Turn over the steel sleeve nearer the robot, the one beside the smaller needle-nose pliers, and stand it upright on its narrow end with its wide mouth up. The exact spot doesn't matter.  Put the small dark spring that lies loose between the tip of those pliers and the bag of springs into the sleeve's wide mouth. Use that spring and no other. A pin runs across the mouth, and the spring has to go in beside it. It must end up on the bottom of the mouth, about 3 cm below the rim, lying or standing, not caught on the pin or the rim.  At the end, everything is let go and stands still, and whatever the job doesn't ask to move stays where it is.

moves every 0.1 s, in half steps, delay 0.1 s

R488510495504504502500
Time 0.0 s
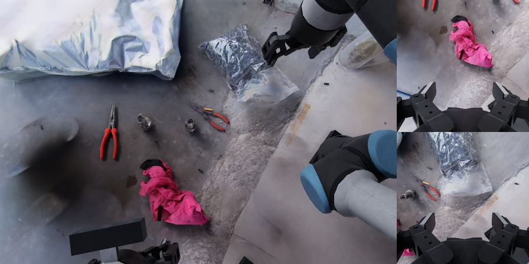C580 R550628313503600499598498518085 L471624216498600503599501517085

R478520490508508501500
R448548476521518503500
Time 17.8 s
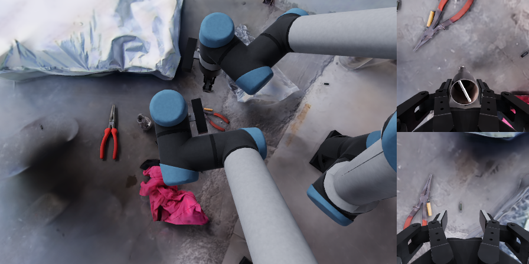C580 R508699328499600501523499597050 L483695285500600501520501402037

R500522494 L500504494
R502510493 L499504496
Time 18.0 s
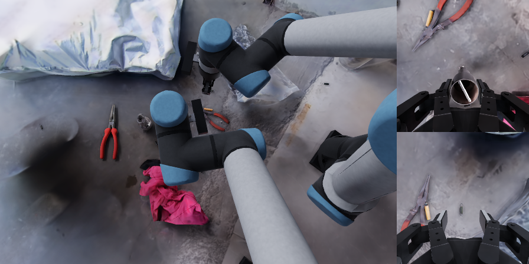C580 R508701328499600501523499597050 L483696285500600501520501402037

R503504495 L500504497
R502504496 L500502497
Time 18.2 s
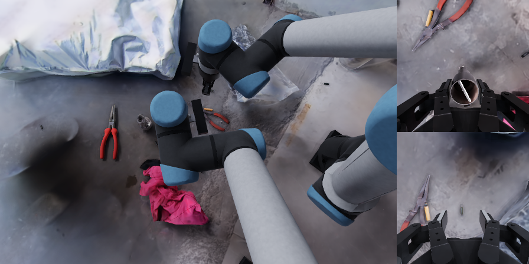C580 R508702328499600501523499597050 L483696285500600501520501402037

R503502497
R502502496
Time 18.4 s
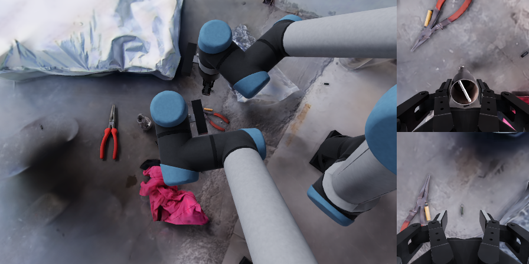C580 R508702328500600501523499597050 L483696285500600500520500402037

hold
hold
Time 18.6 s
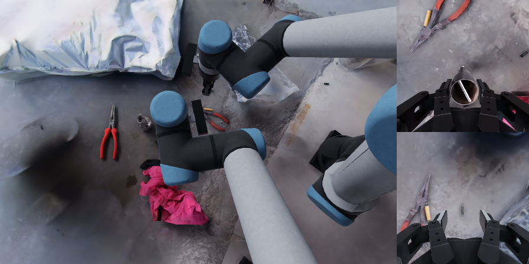C580 R508702327500600501523500597050 L483696285500600500519500402037

hold
hold
R500512500499498498476 L500504500
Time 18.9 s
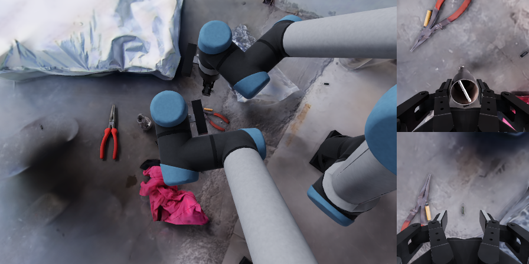C580 R508702327500600501523500597050 L483696285500600500519500402037

R500524500499498498476 L500510500
R500544500500498500477 L500514500
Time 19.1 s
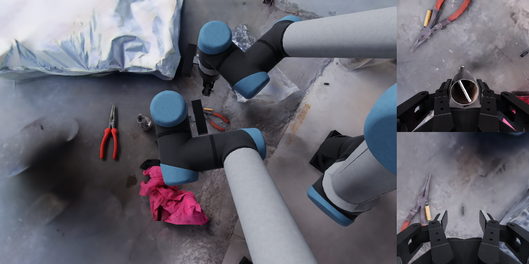C580 R508704327500600500522500598034 L483696285500600500519500402037

R500552500500500500492 L499514498
R500550500 L500512497
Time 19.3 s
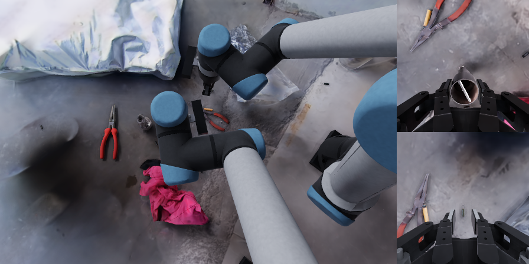C580 R508708327500600500522500598026 L483697285500600501519501402037

R500540500 L500510497
R498524501 L500510497
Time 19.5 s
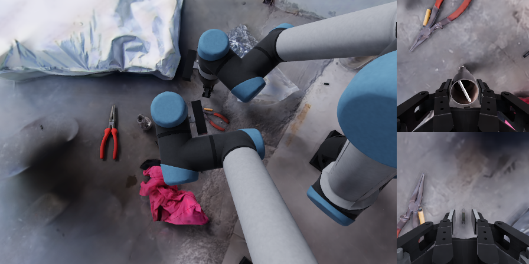C580 R508712327500600500522500598026 L483698285500600501519501402037

R500514500 L500508497
R500506500 L500508497
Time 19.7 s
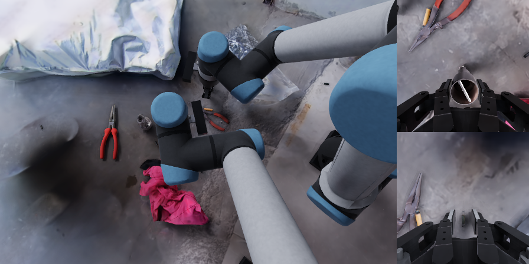C580 R508713327500600500522500598026 L483699285500600501519501402037

R500506500 L500506497
R500506500 L500506497
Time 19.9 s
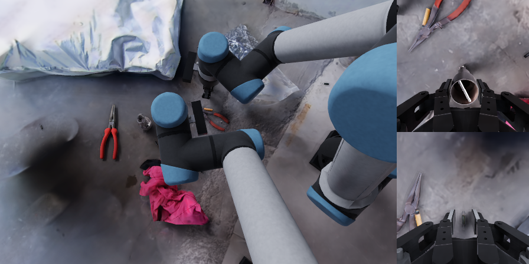C580 R508714327500600500522500598026 L483699285500600501519501402037

L500506497
L500504497
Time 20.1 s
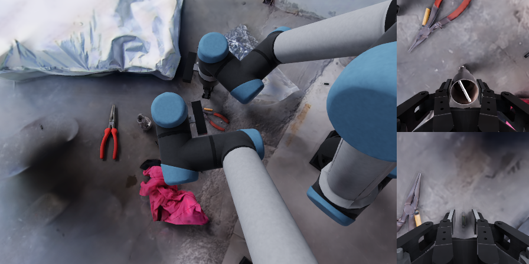C580 R508714327500600500522500598026 L483699285500600501519500402037

hold
hold
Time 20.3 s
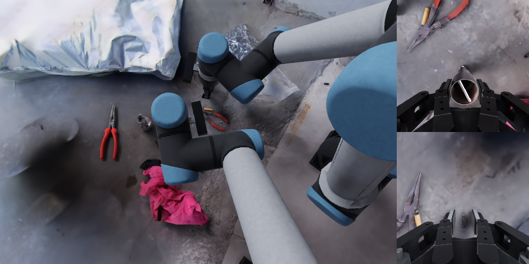C580 R508714327500600500522500598026 L483699285500600500519500402037

hold
hold
R500500500500500500474 L500500500500500500523
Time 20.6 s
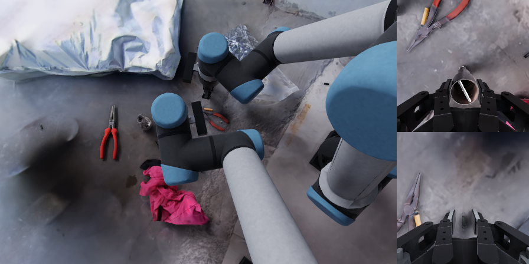C580 R508714327500600500522500598026 L483699285500600500519500402037

R500500500500500500474 L500502500500500500523
R500500500500500500475 L500502500500500500523
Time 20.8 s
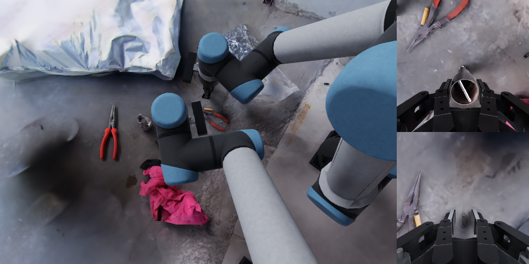C580 R508714327500600500522500598010 L483699285500600500519500402044

R500500500500500500490 L500502500500500500516
R500500500500500500495 L502500499
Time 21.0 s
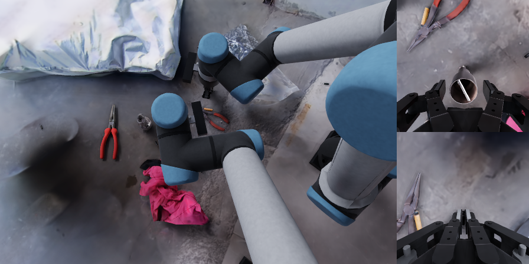C580 R508714327500600500522500598005 L483699285500600500519500402060

R500500500500500500495
R500500500500500500495
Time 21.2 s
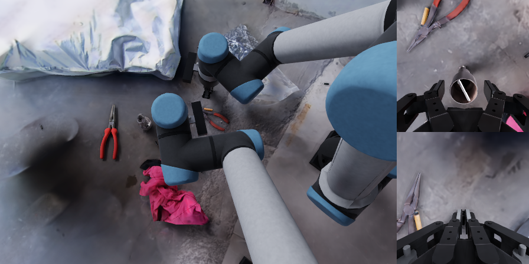C580 R508714327500600500522500598005 L483699284500600500519500402060

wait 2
R500484500 L501484502
R500468500 L501470502
R491436484502488511495 L491438484
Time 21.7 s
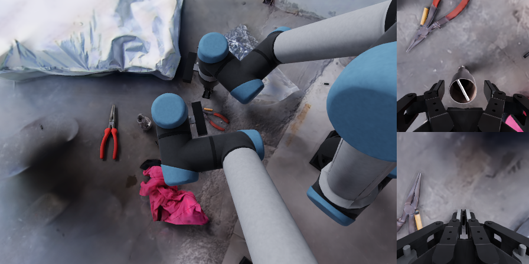C580 R508712327501600500522500598005 L483698284500600500519500402060

R482414470504474523495 L481416469
R469412442504454541495 L460406429
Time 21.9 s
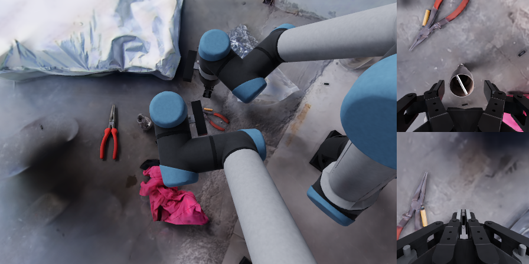C580 R507705324495600500515501599005 L482691282500600500519500402060

R461424428504444550495 L445416402
R458438415497438555495 L434428378
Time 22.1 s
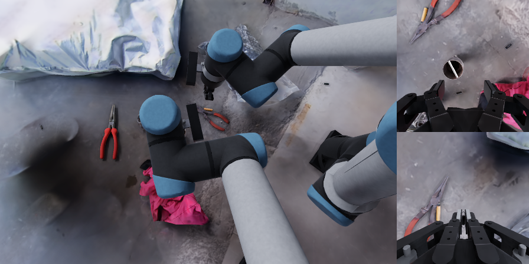C580 R503697316476597498494501600005 L476682271500600500519500402060

R459440416493438556495 L432434376
R462444419488440553495 L440444388
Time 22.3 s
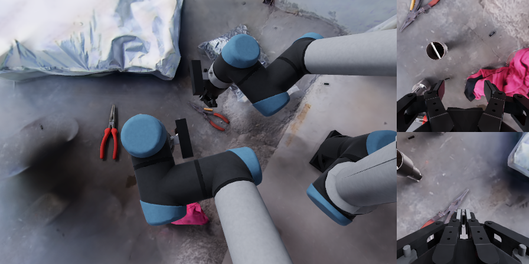C580 R500694310465593491479501598005 L471677262500600500519500402060

R463446421485442550495 L447450403
R469454434484450540495 L464466434
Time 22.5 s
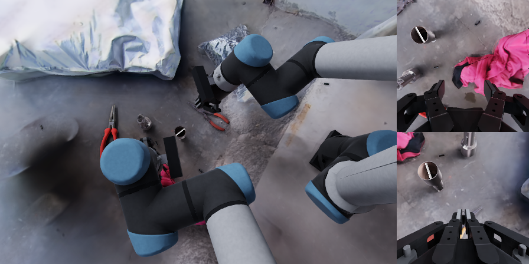C580 R497689303453586479461501592005 L466673253500600500519500402060

R476462444483458533495 L474476451
R484474463489472520495 L489490478
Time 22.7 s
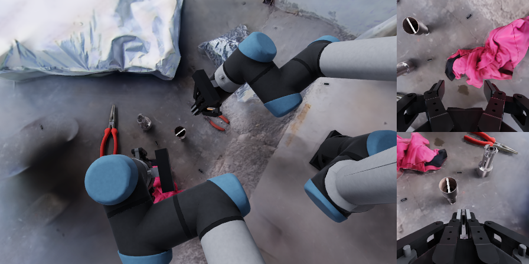C580 R494686296447578466446501584005 L463670248500600500519500402060

R488480476492482515495 L495494488
R492488491498492507495
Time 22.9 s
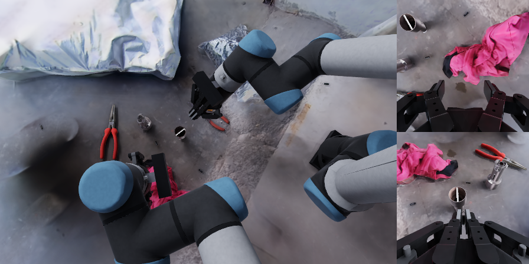C580 R494685294447575462443501582005 L463670247500600500519500402060

R496490498
R498494501
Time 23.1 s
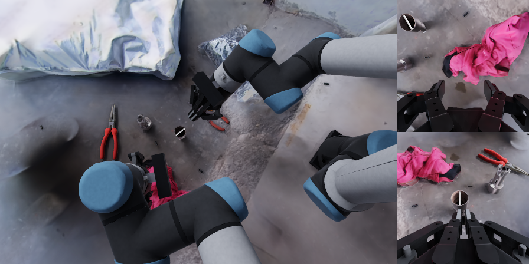C580 R493684294446574461441500581005 L463669247500600500519500402060

R500494503
R498496501
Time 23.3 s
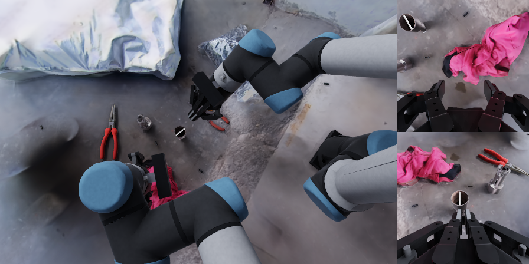C580 R493684294446574461441500581005 L463669247500600500519500402060

R498496501
R498496501
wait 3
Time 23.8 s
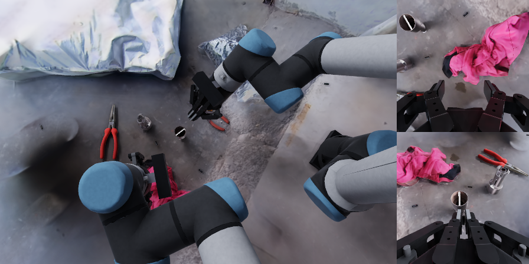C580 R493683294446574461441500581005 L463669247500600500519500402060

hold
R486502491
R474504483
R453508467
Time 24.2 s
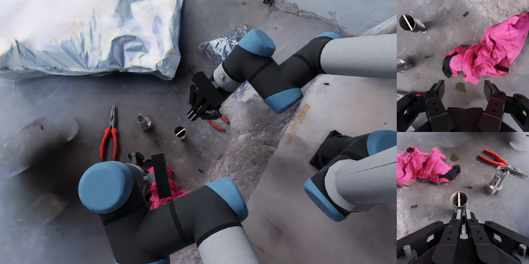C580 R490684292446574461441499581005 L463669247500600500519500402060

R443510459
R448520461
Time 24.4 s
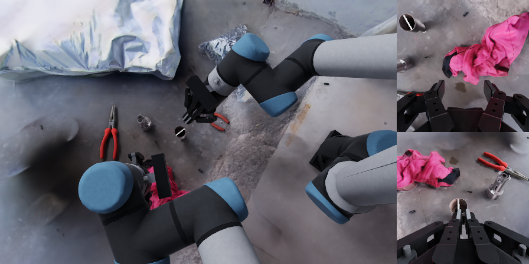C580 R486684289445574461441499581005 L463669247500600500519500402060

R460526469
R481530484
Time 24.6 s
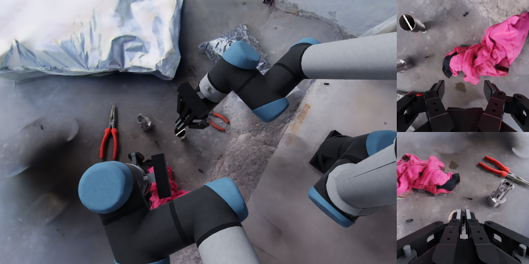C580 R482686286445574461441499581005 L463669247500600500519500402060

R492528494
R502524499
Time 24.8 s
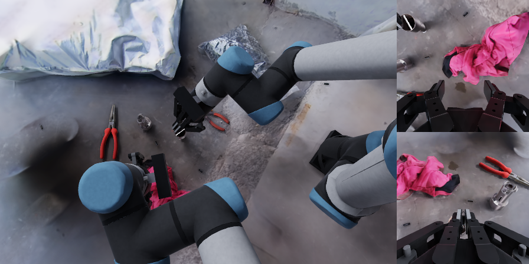C580 R481688286445574461441499581005 L463669247500600500519500402060

R502520499
R502512499
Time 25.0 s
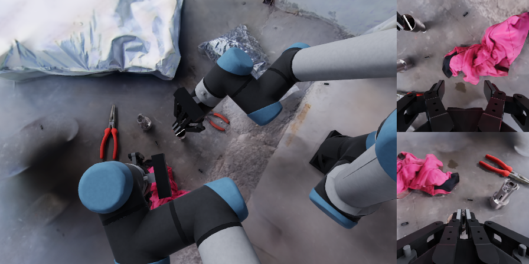C580 R481689286445574461441499581005 L463669247500600500519500402060

R502508499
R503506497
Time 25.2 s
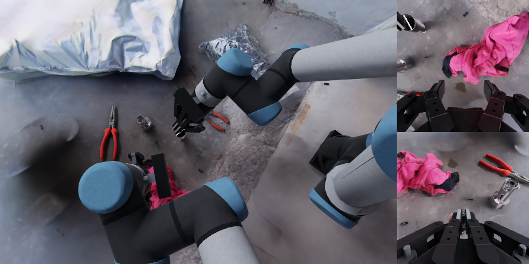C580 R481690286445574461441499581005 L463669247500600500519500402060

R503506497
R503506497
R502504499
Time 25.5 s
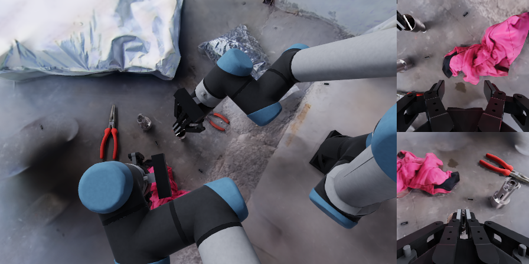C580 R481690286446574461441499581005 L463669247500600500519500402060

hold
hold
